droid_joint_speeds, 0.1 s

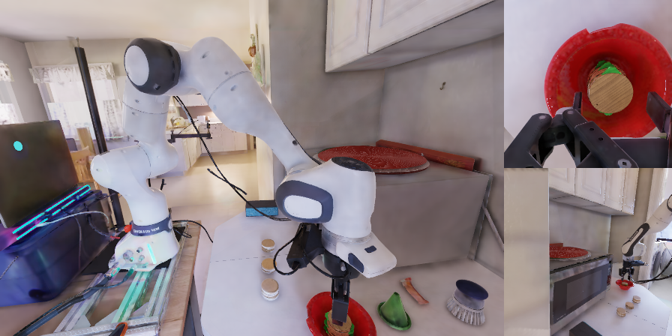R joints -36 28 6 -117 -4 145 1, 518 -299 80, 1 1 -100, 45 89 2, 65. Camera 320 -645 523, 5 96 -28, 100 -6 -5

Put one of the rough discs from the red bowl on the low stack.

[0.00, 0.00, 0.00, 0.00, 0.00, 0.00, 0.00, 0.26]
